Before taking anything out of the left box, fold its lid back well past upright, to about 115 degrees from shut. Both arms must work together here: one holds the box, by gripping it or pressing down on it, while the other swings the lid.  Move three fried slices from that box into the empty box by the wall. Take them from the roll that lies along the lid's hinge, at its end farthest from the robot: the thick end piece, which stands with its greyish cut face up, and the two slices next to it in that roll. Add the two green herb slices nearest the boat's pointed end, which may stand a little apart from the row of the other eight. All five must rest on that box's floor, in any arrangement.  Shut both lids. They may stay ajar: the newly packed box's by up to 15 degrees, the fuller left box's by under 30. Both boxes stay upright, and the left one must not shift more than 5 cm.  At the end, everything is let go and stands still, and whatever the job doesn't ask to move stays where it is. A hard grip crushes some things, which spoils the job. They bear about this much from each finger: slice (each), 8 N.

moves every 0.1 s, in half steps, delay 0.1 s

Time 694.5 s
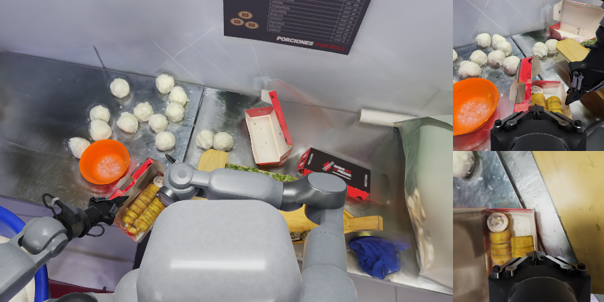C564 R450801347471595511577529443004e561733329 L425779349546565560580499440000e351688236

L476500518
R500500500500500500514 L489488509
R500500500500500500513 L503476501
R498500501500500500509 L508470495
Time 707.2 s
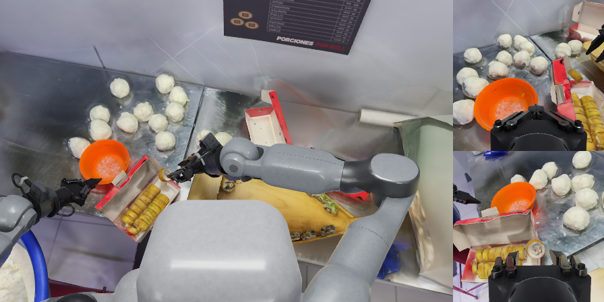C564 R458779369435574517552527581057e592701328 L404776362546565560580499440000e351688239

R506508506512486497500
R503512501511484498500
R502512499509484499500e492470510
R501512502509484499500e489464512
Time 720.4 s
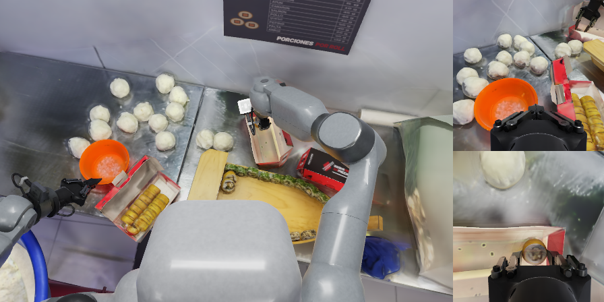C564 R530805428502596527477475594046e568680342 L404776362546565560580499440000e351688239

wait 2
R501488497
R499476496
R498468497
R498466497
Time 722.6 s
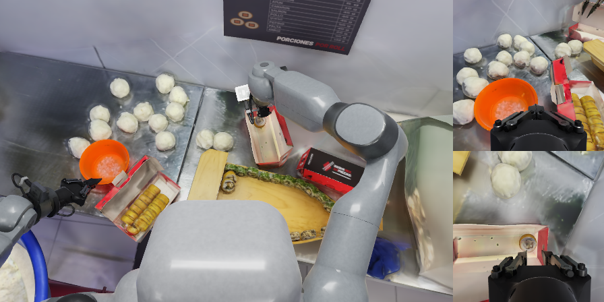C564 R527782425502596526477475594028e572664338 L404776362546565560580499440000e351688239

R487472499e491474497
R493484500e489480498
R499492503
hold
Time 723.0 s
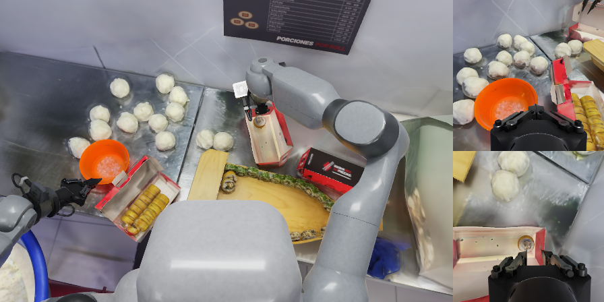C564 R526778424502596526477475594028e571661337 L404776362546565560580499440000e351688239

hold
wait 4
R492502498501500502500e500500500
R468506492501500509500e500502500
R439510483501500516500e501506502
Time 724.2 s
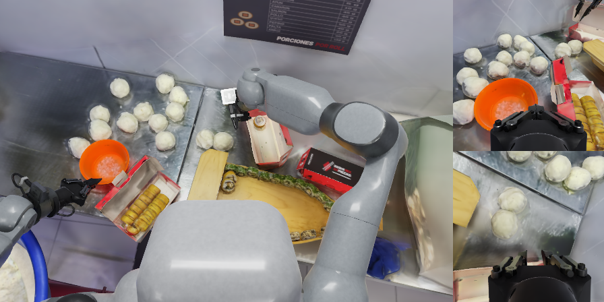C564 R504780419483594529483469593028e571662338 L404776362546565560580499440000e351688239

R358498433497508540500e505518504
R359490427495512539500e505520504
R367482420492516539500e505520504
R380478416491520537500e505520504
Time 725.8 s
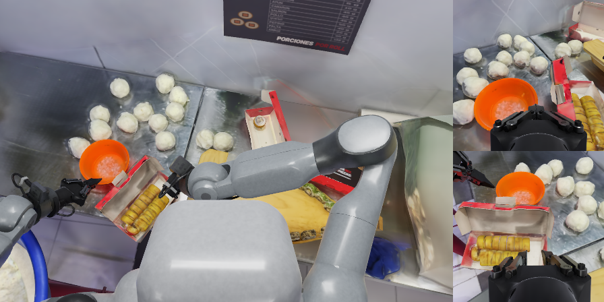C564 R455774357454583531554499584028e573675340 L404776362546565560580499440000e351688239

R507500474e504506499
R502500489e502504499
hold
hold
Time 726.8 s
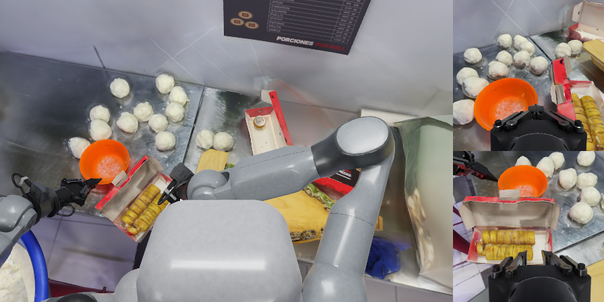C564 R456776353456584530556500583028e572677340 L404776362546565560580499440000e351688239

R486528507e474498507
R488528508
R492518505
R491520504
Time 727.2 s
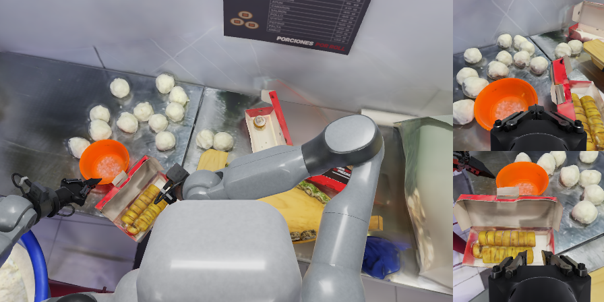C564 R453781355456585530556500583028e568678342 L404776362546565560580499440000e351688239

R488522508
R487528506
R487528506497498499500
R487526506
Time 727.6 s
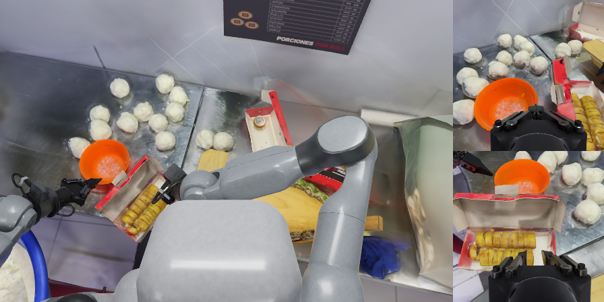C564 R451785356456585530556500583028e565681343 L404776362546565560580499440000e351688239

R489522509
R491520504
R491518504
R492518503
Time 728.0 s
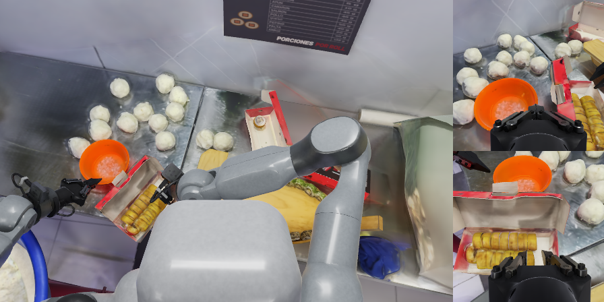C564 R449789358456585529555501583028e563683343 L404776362546565560580499440000e351688239

R493516504
R493516504e498522501
R493514504e500522500
R494512502
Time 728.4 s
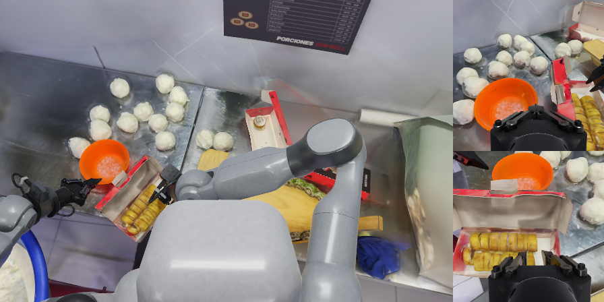C564 R447792358456585529555501583028e561686344 L404776362546565560580499440000e351688239

R495508503
R493508504
R493508504
R495508503
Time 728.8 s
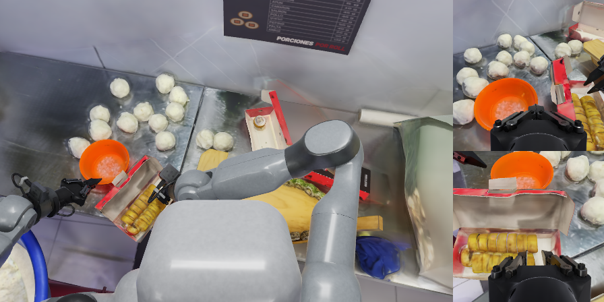C564 R446794359456585529555501583028e560688344 L404776362546565560580499440000e351688239

R496510501
R497510502e500518500
R494510502e500518500
R495510503
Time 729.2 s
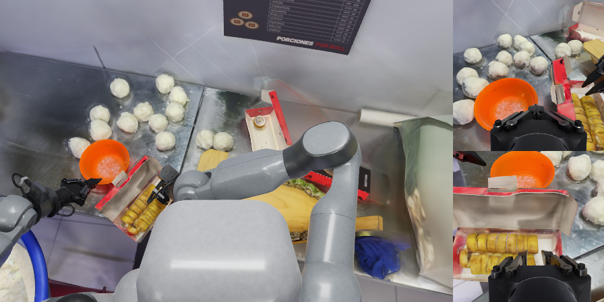C564 R446795359456585529555501583028e560690344 L404776362546565560580499440000e351688239

R496508505
R495508503
R496506501
R497504499
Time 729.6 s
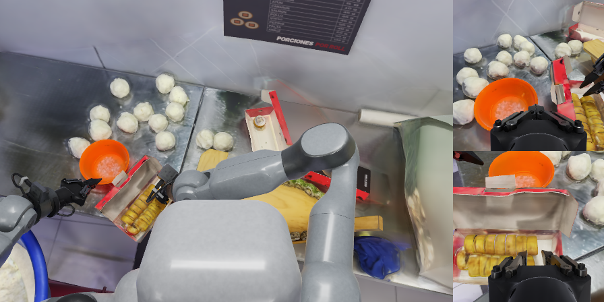C564 R445797360456585529555501583028e559691344 L404776362546565560580499440000e351688239

hold
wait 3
R495510503500498500500
R490518507501496502500
R492518505
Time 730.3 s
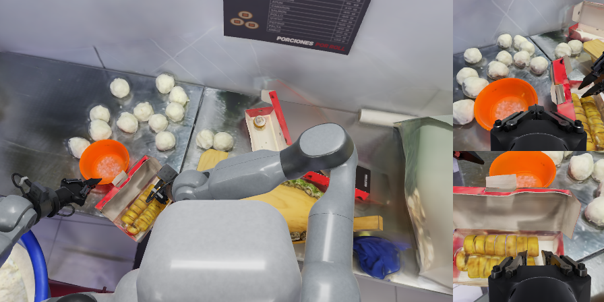C564 R444798361455585528554501584028e558692344 L404776362546565560580499440000e351688239

R495514503
R495510503
R495510503
R496510505
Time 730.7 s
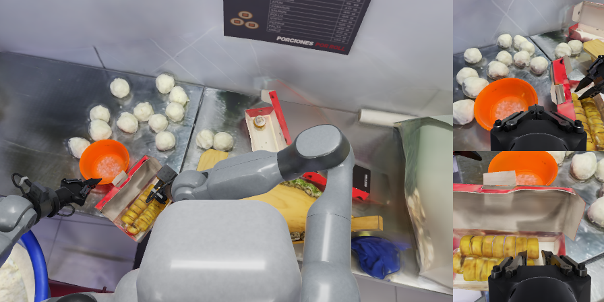C564 R443801362455585528554500584028e557694344 L404776362546565560580499440000e351688239

R497510507e501518497
R498510508e501520497
R498508508
R500504507500500500495
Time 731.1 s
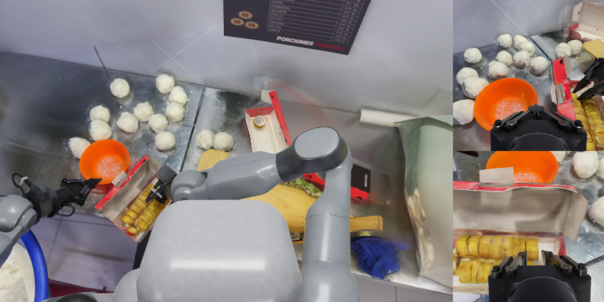C564 R442803363455585528554500584028e557696344 L404776362546565560580499440000e351688239

R499500503502500499495
R500500500500500500495
R500500500500500500495
R500498500500500500495
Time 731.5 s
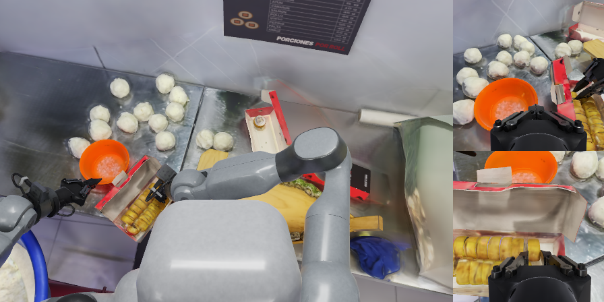C564 R442803363455585528554500584022e557697344 L404776362546565560580499440000e351688239

R501498502500500500495
R501500502500500500495
R501500502500500500495
hold
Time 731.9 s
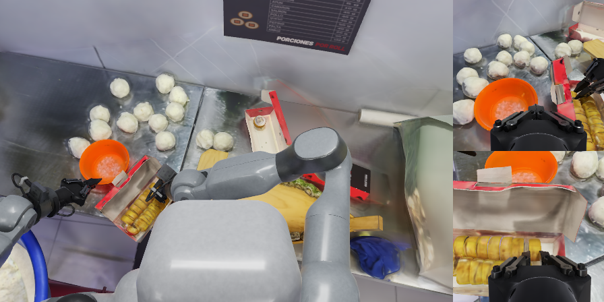C564 R442803363455585528553500585016e557697344 L404776362546565560580499440000e351688239

hold
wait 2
R501486502
R501476502
R499468503
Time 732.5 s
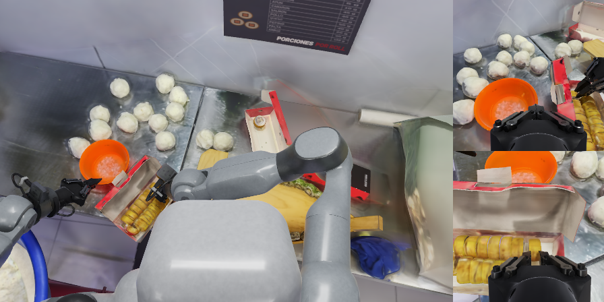C564 R442802363455585528553500585015e557696344 L404776362546565560580499440000e351688239

R501470504
R502468503
R504468502
R501468502
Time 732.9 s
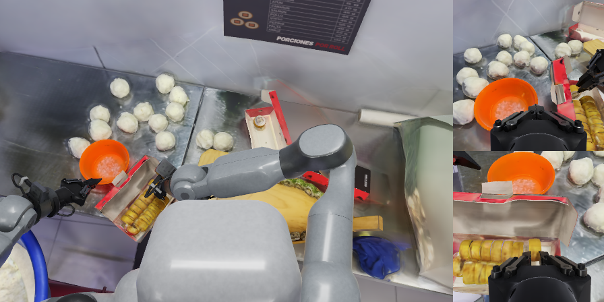C564 R442796364455585528553501585015e559693344 L404776362546565560580499440000e351688239

R501468502
R501470502
R503470501e501468502
R503468501e498464501
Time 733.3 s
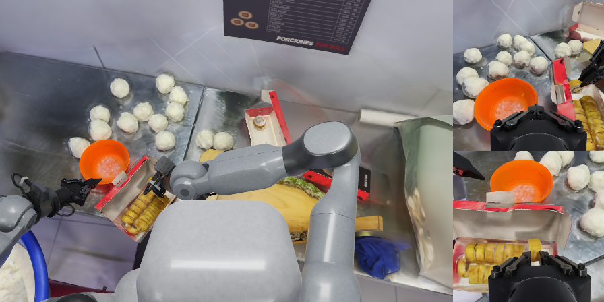C564 R443790364455585528553501585015e560689344 L404776362546565560580499440000e351688239

R504468502
R503470501
R503468501
R501466502
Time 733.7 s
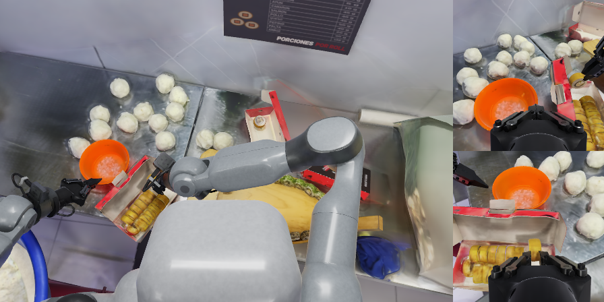C564 R443785364455585528553501585015e561683344 L404776362546565560580499440000e351688239

R501472502e497466499
R501474502e494462499
R502472499
R502470496
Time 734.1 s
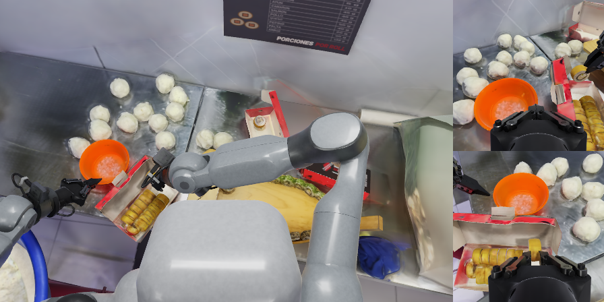C564 R444779364455585528554500584015e561678343 L404776362546565560580499440000e351688239

R502468499
R504468502
R503468501e497460495
R503472501e494458494
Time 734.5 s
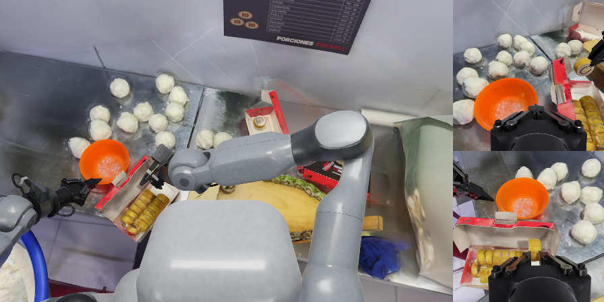C564 R444773364455585528553501584015e562674343 L404776362546565560580499440000e351688239

R501472502
R502472499
R502470499
R503468501
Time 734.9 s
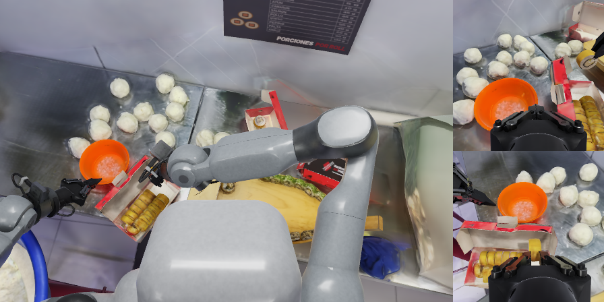C564 R445768364455585528553500585015e562667342 L404776362546565560580499440000e351688239

R503468501e496460491
R503468501e495454489
R503474501
R502488499
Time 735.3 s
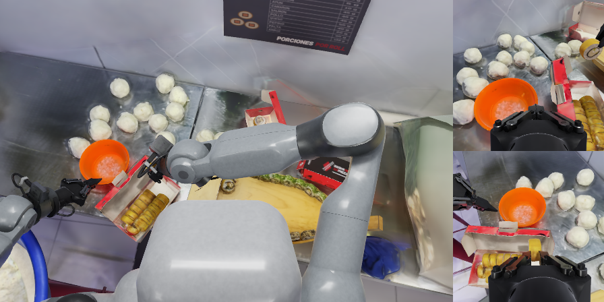C564 R445762364455585528554501584015e563661340 L404776362546565560580499440000e351688239

hold
hold
hold
R503498512501506502500e500502500
R512494552503524505500e508510502
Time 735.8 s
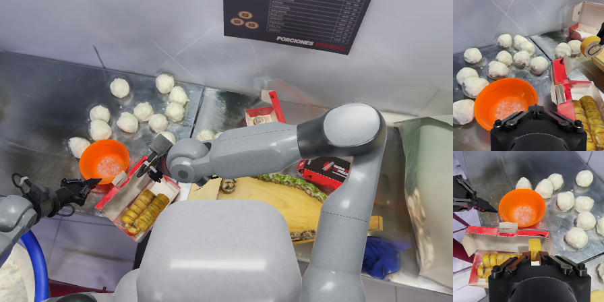C564 R445761364455584529554500584015e563660340 L404776362546565560580499440000e351688239

R537494605507546510500e520526501
R574498643507566514500e534538501
R623512659506582513500e542546499
R672528650503596508500e546552497
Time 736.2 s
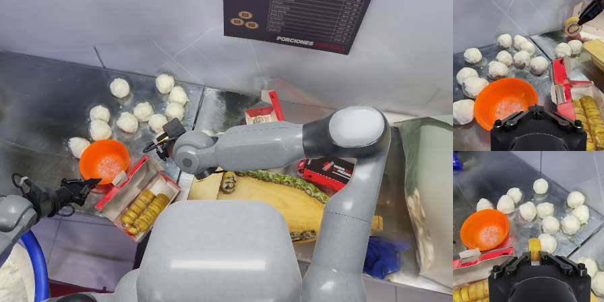C564 R456759387463579549581502558015e567665340 L404776362546565560580499440000e351688239

R711548618496602505500e548556493
R729564573491600501500e548554490
R728570528487594494500e545550488
R698568488484582494500e536544489
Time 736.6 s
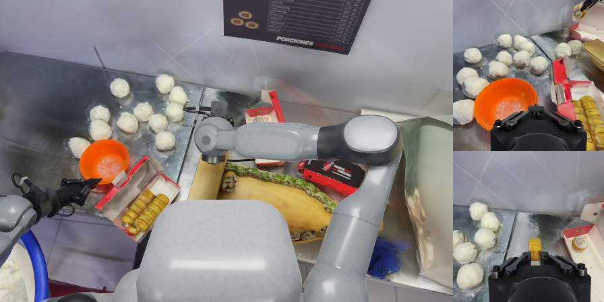C564 R499768408504580560599504489015e576675338 L404776362546565560580499440000e351688239

R648554470485564495500e528532489
R588534474491538497500e517520494
R533514488497514499500e508508497
R507506496
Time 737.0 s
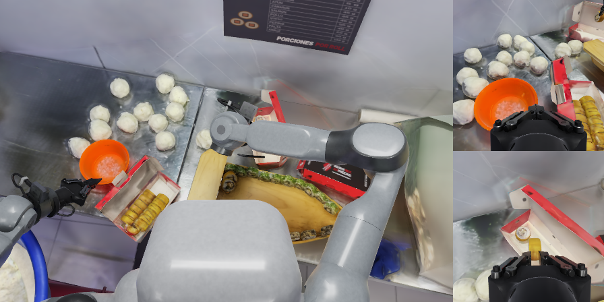C564 R525777404527584548588499453015e581681337 L404776362546565560580499440000e351688239

R503502498
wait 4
R504512499
R508524502
R513530501
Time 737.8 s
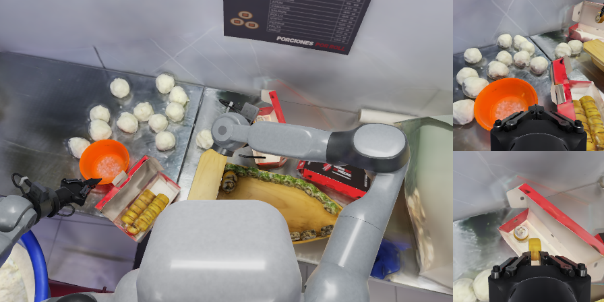C564 R525779404527584547588499452015e581681337 L404776362546565560580499440000e351688239

R514528503
R512528504
R512528504
R510518501
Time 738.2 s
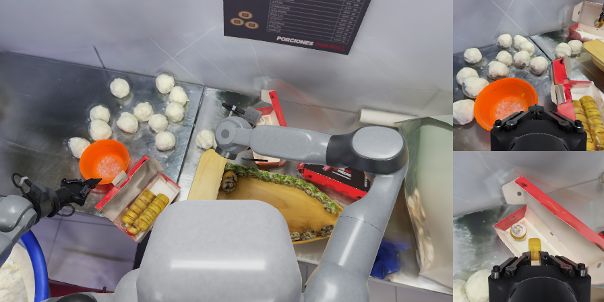C564 R527784404527584547588499452015e582684336 L404776362546565560580499440000e351688239

R510518505
R509522511
R514526510
R514526510
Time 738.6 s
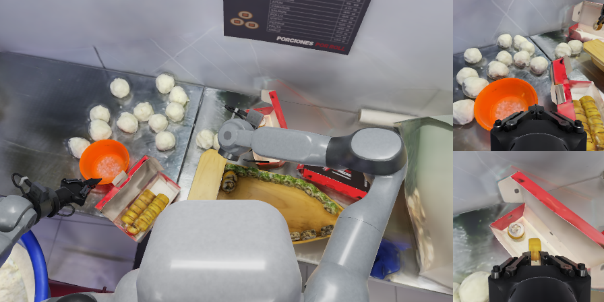C564 R529788405527584547588499452015e582686336 L404776362546565560580499440000e351688239

R515526512
R512520507
R512520507
R512522511
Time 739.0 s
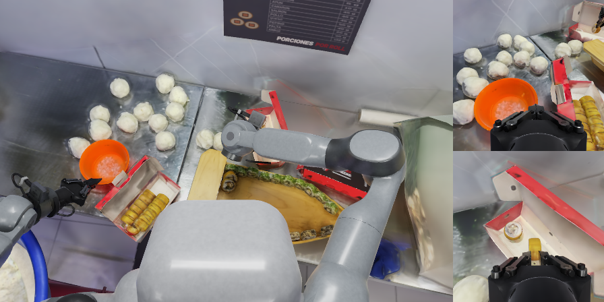C564 R531793407527584547588499452015e582688336 L404776362546565560580499440000e351688239

R515526512
R511520510
R510520508
R509522511
